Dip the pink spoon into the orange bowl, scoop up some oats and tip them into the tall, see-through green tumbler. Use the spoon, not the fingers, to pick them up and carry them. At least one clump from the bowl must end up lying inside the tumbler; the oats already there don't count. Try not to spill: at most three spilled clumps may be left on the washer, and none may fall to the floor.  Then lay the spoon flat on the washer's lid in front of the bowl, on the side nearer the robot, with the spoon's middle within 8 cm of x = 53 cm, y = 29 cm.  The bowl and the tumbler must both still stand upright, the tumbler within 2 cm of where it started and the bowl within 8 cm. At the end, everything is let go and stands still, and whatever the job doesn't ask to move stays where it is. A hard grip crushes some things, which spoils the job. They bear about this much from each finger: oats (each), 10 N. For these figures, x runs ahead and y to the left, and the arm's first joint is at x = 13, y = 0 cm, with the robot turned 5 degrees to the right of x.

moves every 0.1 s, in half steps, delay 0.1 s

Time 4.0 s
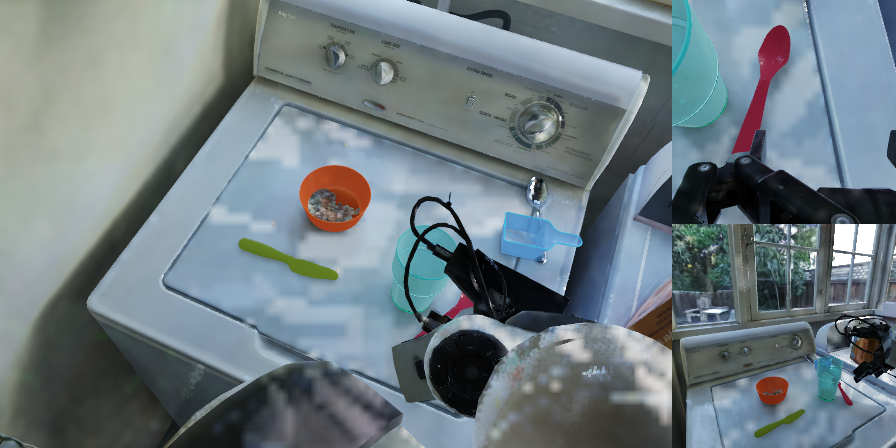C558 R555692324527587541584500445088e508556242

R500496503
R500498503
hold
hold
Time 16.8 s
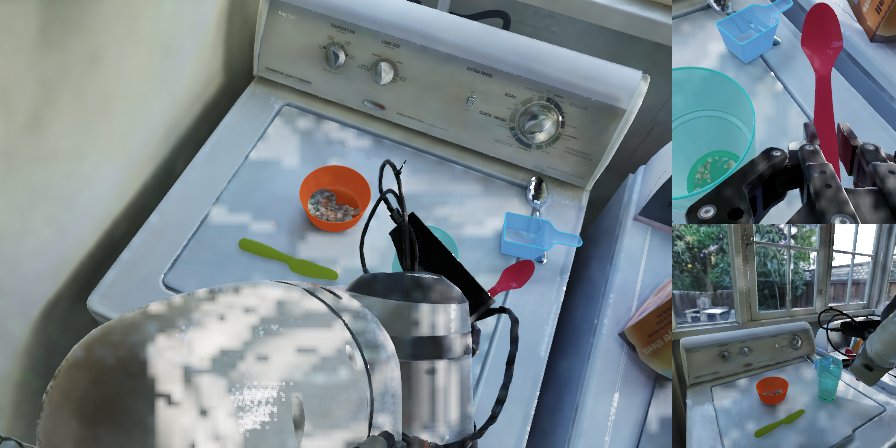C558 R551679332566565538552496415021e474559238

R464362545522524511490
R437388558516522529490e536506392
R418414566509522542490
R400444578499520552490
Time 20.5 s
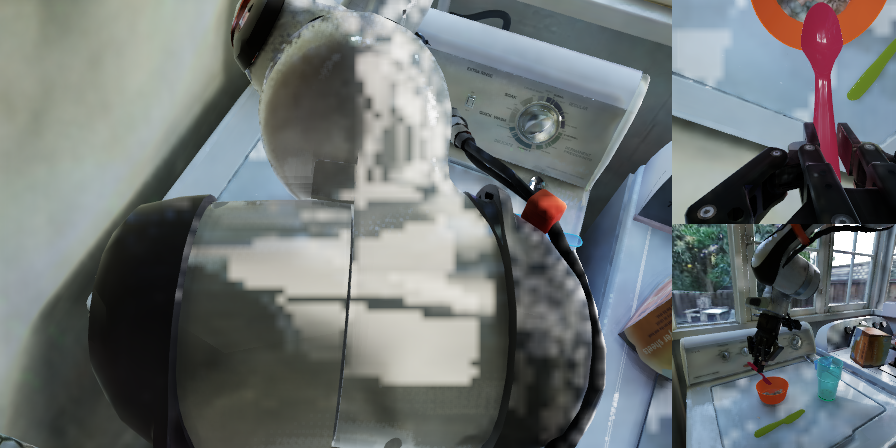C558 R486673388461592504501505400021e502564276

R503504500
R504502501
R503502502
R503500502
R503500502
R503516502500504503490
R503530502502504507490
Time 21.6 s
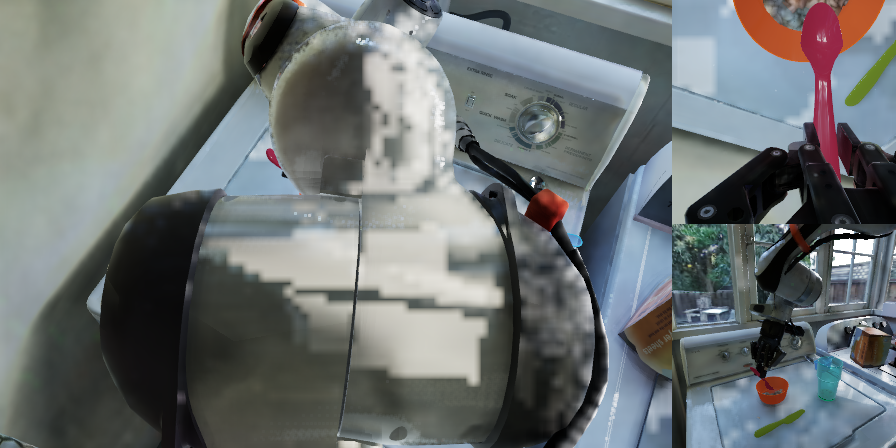C558 R487679387458591504498504400021e503565277

R493544510
R493538510
R492536511504498495490
R493534510504498488490
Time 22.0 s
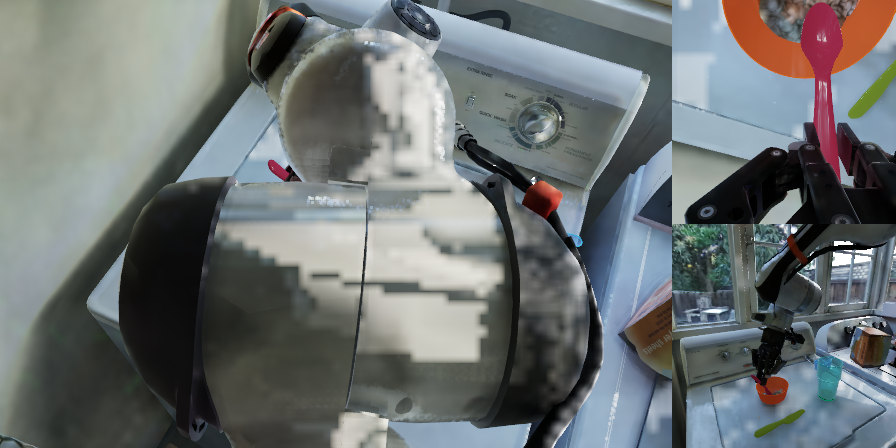C558 R487685387458590504497504400021e504566280

R506540509505496474490
R520550507503496460490
R534552505503498455490
R547550507503500455490
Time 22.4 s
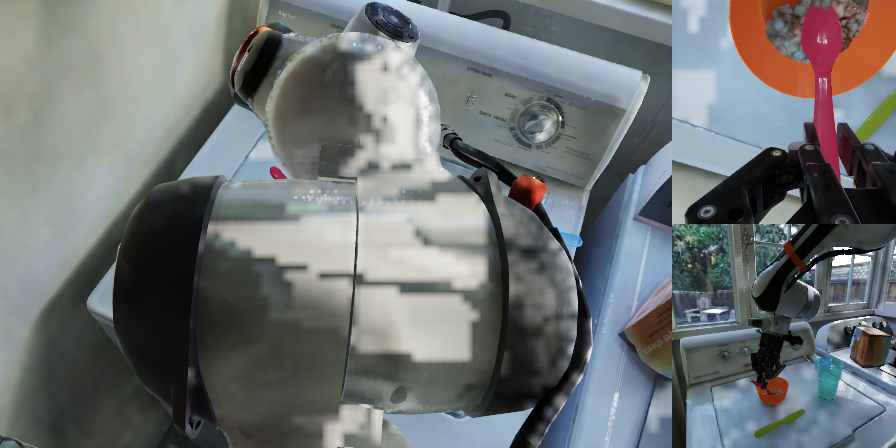C558 R489689387469595506499506400021e503567281

R542536507502500467490
R532526507501500478490
R521516508502500487490
R514512508501500488490
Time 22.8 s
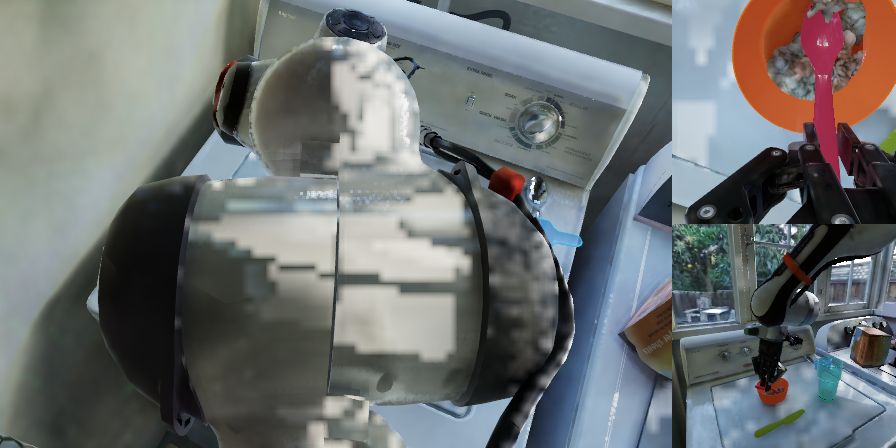C558 R494693388484598507500507400021e501567282

R508510506502500484490
R504510505501500478490
R498510506503500472490
R495508506503500470490
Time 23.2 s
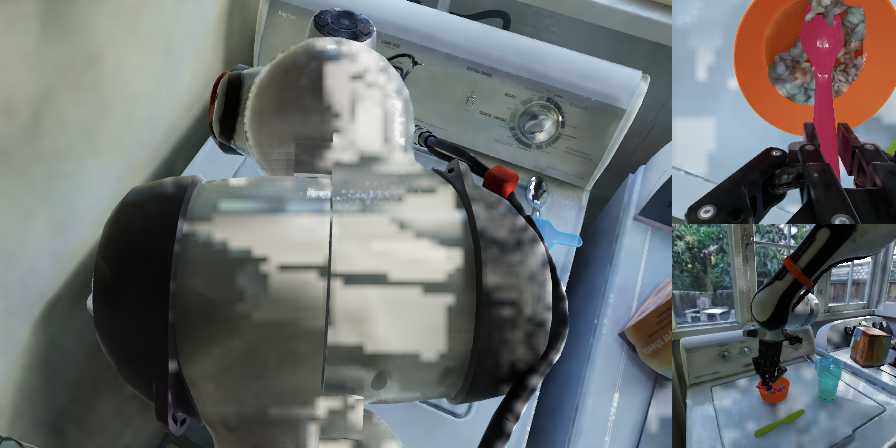C558 R495694388491599507500507400021e500567282

R494506505503498465490
R496502505504498461490
R498500506504500458490
R498498506505500456490
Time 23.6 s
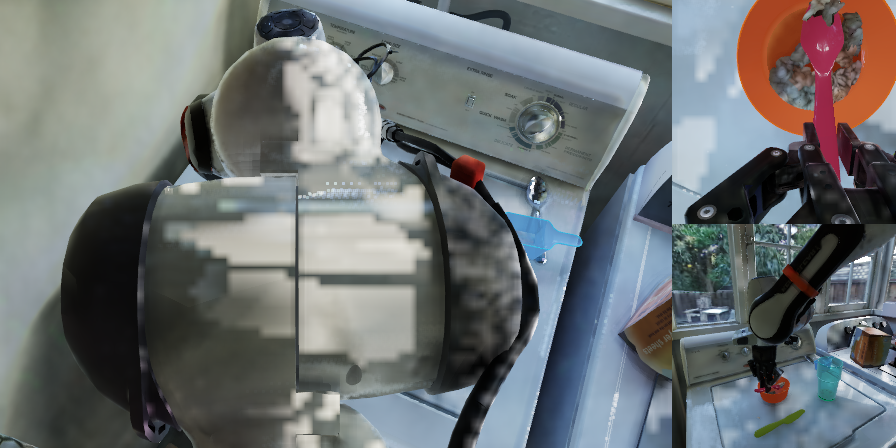C558 R494694388508599508503508400021e496567282

R498498503503500455490
R499498502502502454490
R502496504503502460490
R504490511502502464490
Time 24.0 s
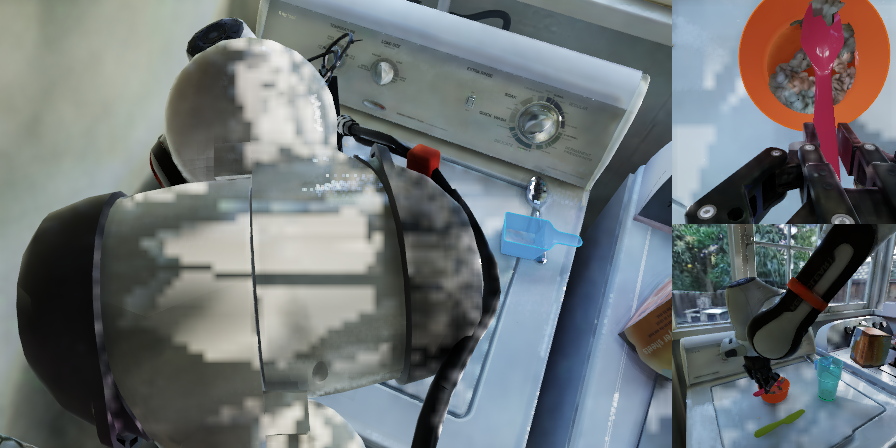C558 R493694387528595510505509401021e492567282

R507486518501502471490
R507482520502502477490
R503482520502500481490
R500484517502500484490
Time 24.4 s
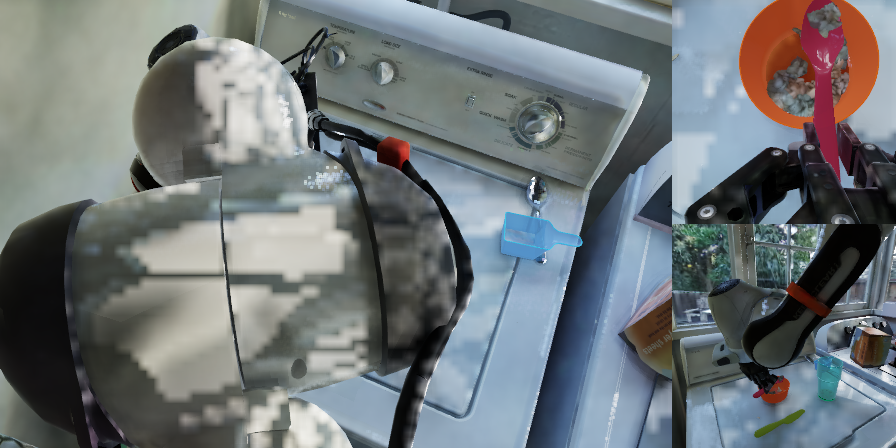C558 R492692386539591511505509401021e489567282

R495486516501500486490
R492486514501502488490
R495490514501502488490
R499492514502500491490
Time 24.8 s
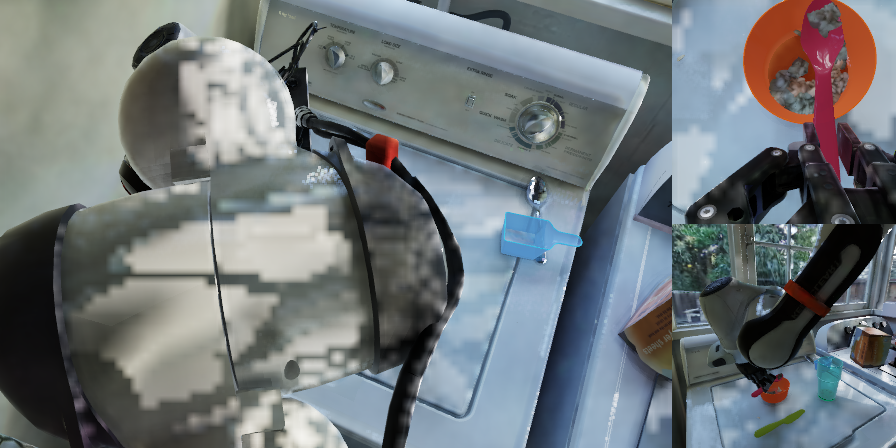C558 R490690386542590511506509401021e488567282

R504496515502500491490
R505496516502500491490
R506496515500500493490
R505496514500500493490
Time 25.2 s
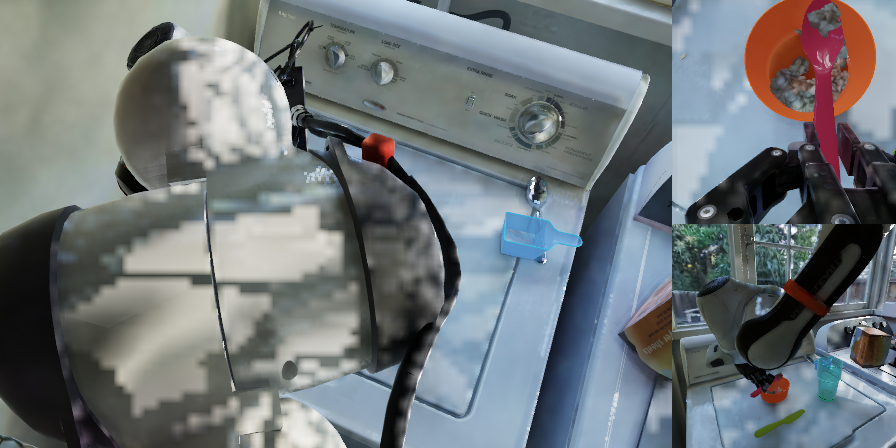C558 R490690386543590511506509401021e488567282

R503498512500500493490
R502500511
R500502507
R500502503
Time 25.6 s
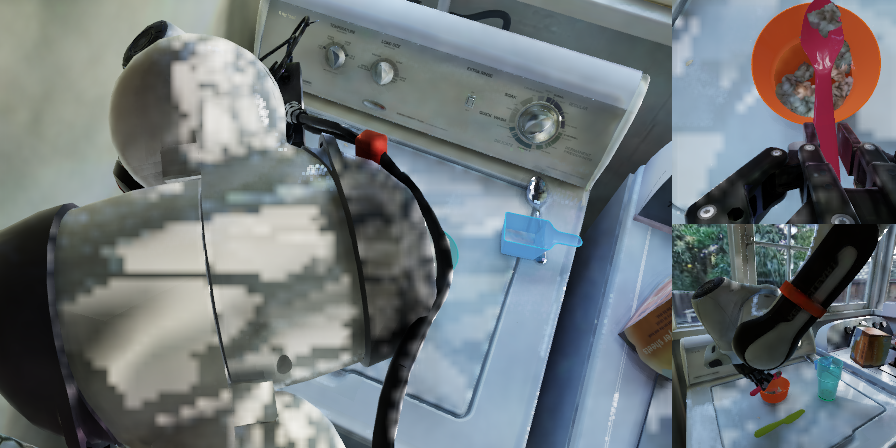C558 R490690388546588511506510401021e487568283

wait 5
R501492496
R502484494
R506464485500500503490
R510446477
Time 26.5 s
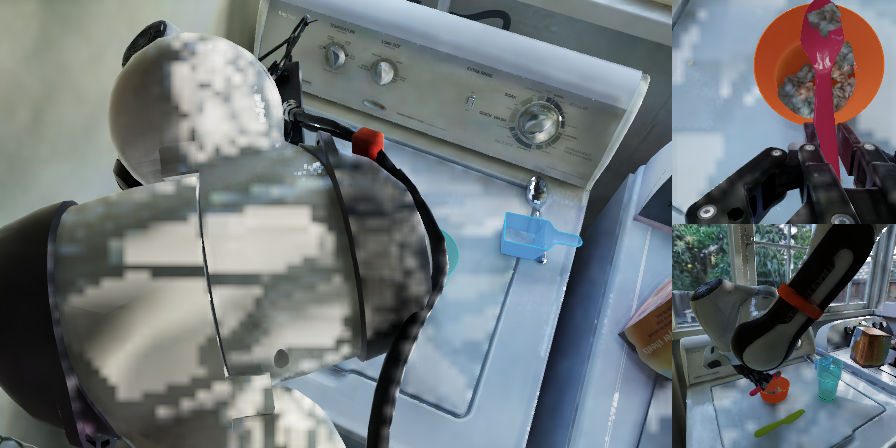C558 R491690388546588511506509401021e487568283

R516418462501500506490
R521400446500498507490
R528388421499498512490
R534384403498498513490
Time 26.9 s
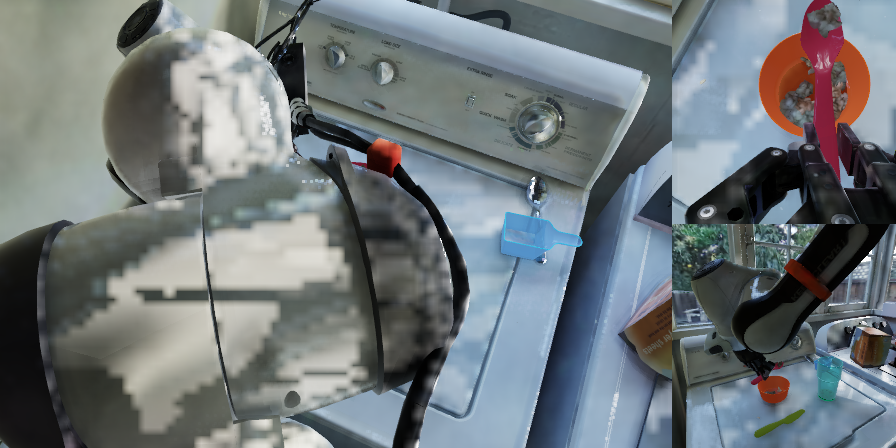C558 R493679387547587512505511401021e489565276

R541396384498498516490
R545410369498496516490
R550442355497496518490
R553468348497496518490
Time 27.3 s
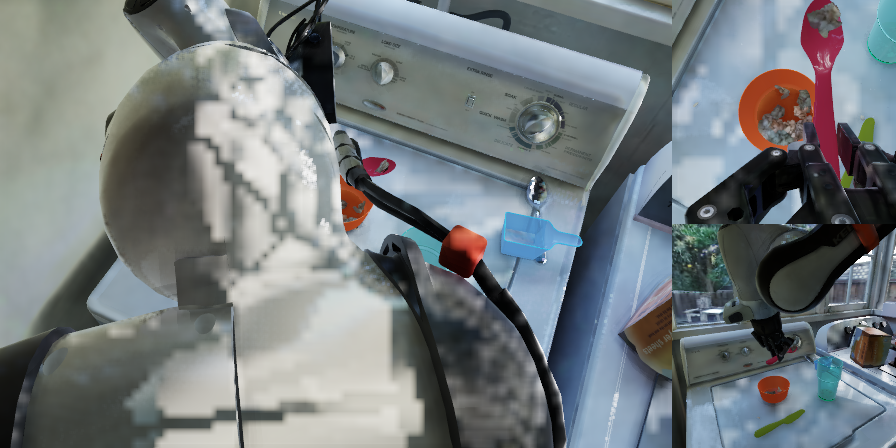C558 R500663375544589512504512401021e494558259

R555488346498496523490
R555496349497496530490
R540496383500494547490
R526490417502494561490
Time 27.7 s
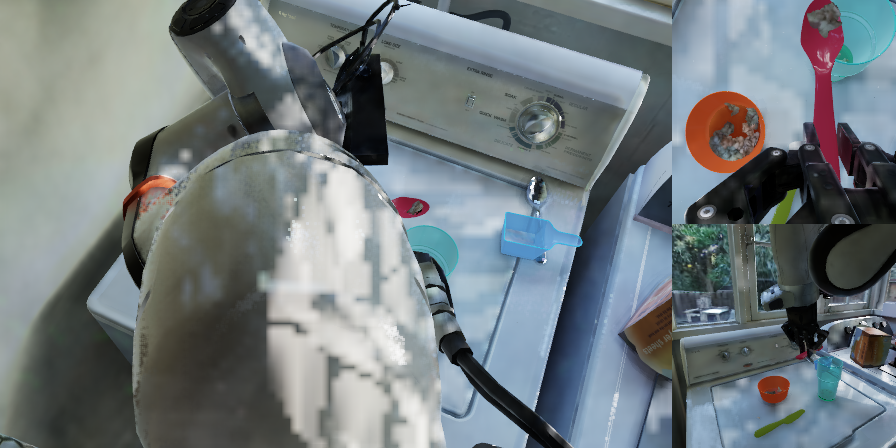C558 R510659356536593508502508400021e500556240

R517486453503494570490
R511482478505494571490
R508486493504494568490
R504486501504496565490
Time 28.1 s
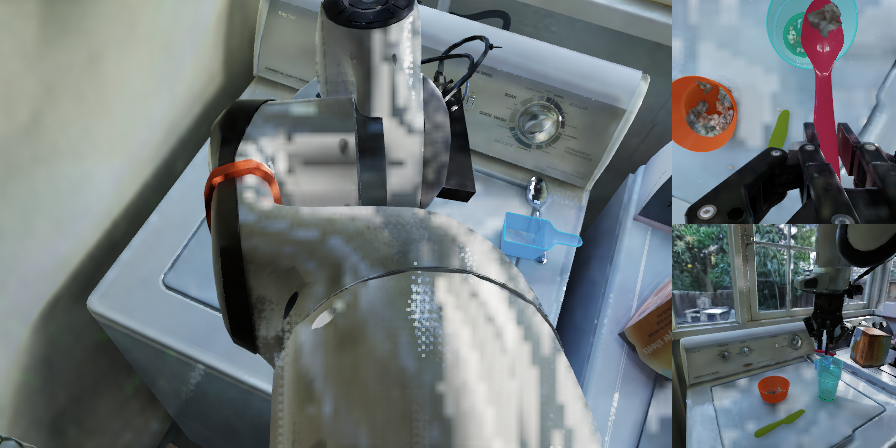C558 R515657347504600507499507400021e507557228

R506486505501496558490e540504513
R508484509502496554490e535502523
R510486513501496548490
R512490514502496544490
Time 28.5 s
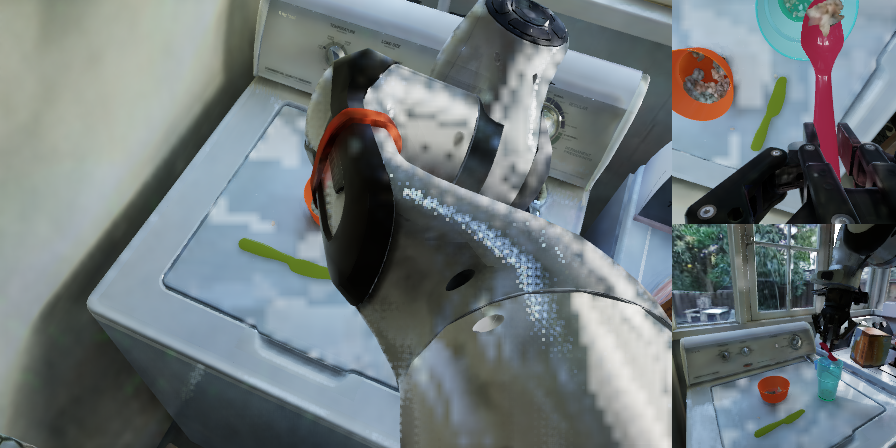C558 R518656346475597507497506400021e512558229

R511492516501496538490
R512494517501496533490
R510496517501496526490
R508496519502496521490
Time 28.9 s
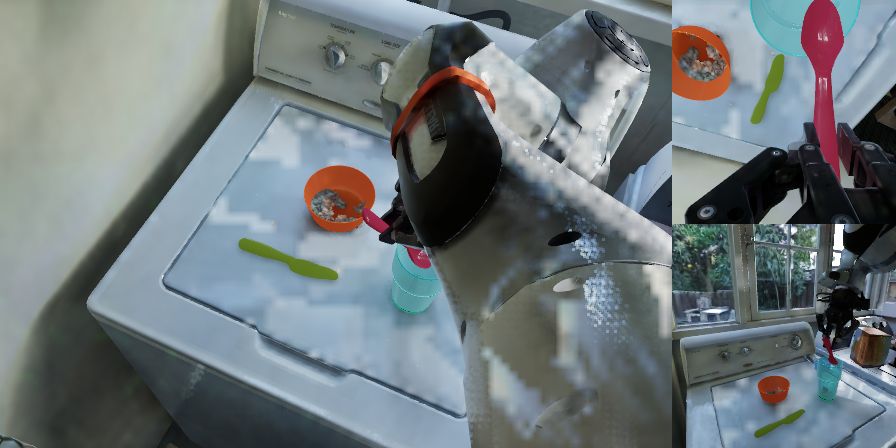C558 R520656346457590506496504400021e515558233

R505496516502496517490
R504494515505496514490
R502494514506498509490
R499494514505498506490
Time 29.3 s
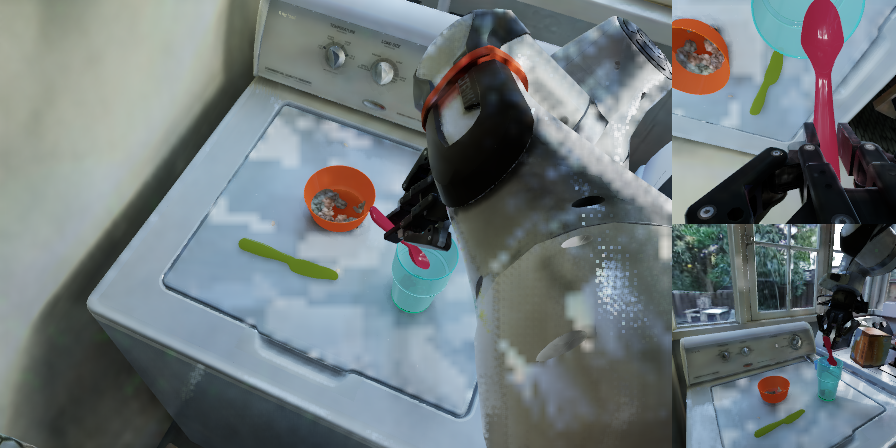C558 R522656347451587505496503400021e515558237

R496494512505498506490
R496492512505498506490
R497494510505498506490
R500496507
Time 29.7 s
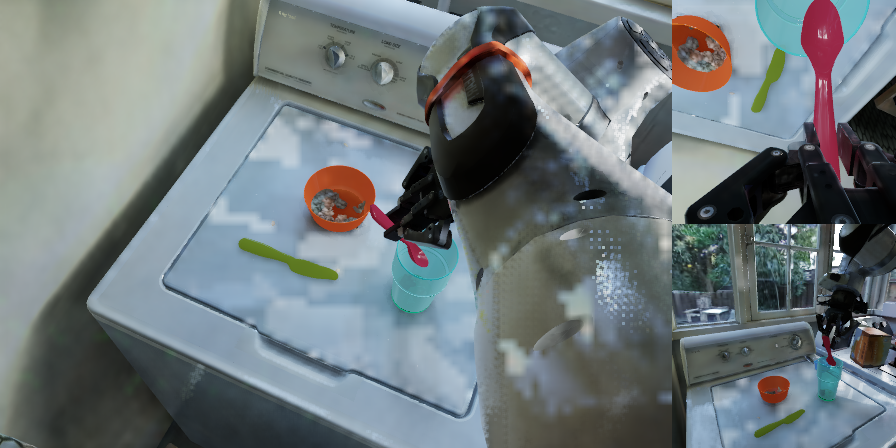C558 R521656347450587505496504400021e514558238

R501498506
hold
hold
hold
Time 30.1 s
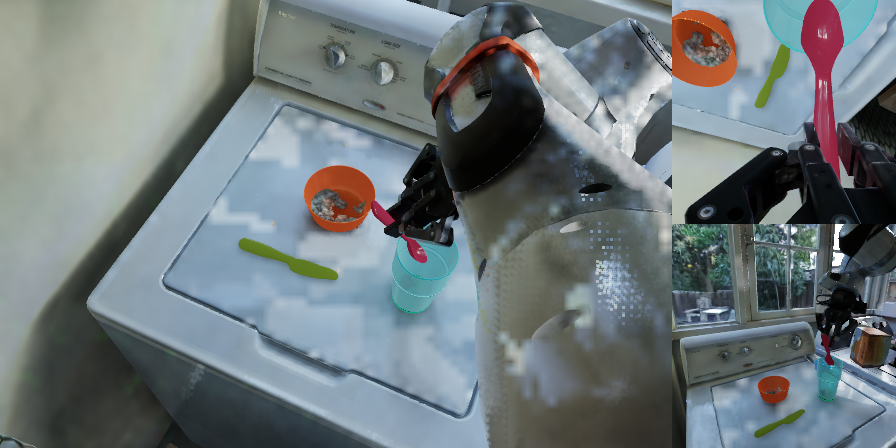C558 R522655348449586506497505400021e514558239

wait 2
R496494499499498494490
R491488498499498492490
R484480498496496482490
R478474493495496474490
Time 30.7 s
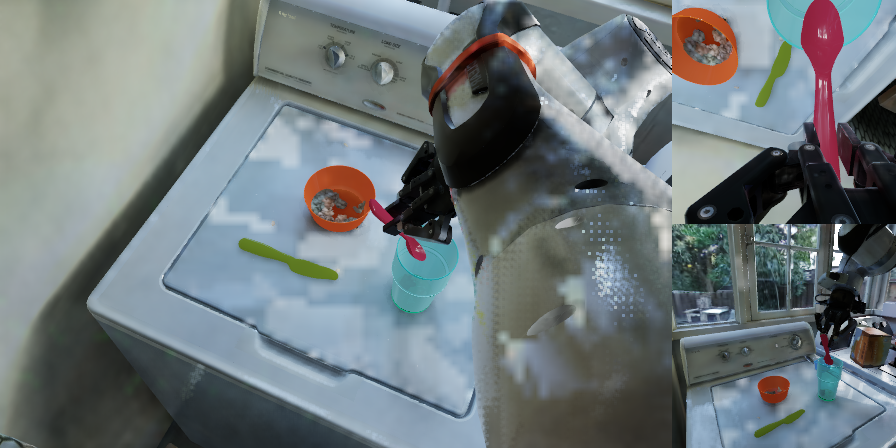C558 R521655349450586506498505400021e514557239

R469470492495498466490
R463468493496500465490
R458476493497506460490
R452484494499510457490
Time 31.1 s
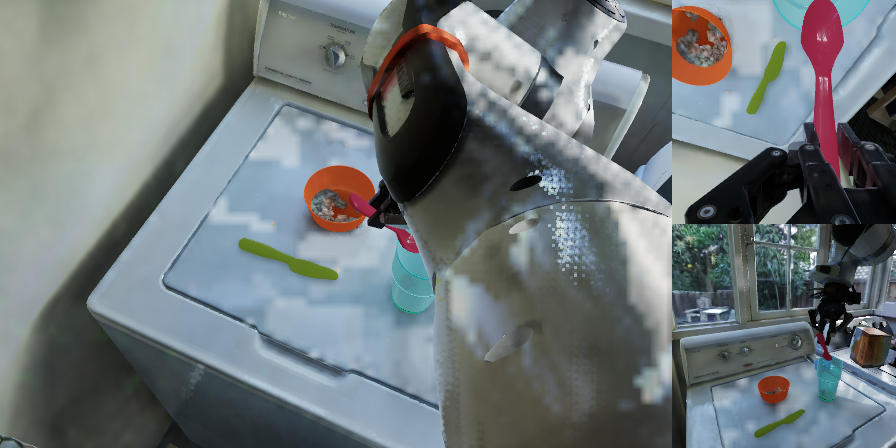C558 R515651349462592500502501400021e513557237

R440502497501514451490
R428516499501518448490
R420532500502524447490
R416544505502528447490
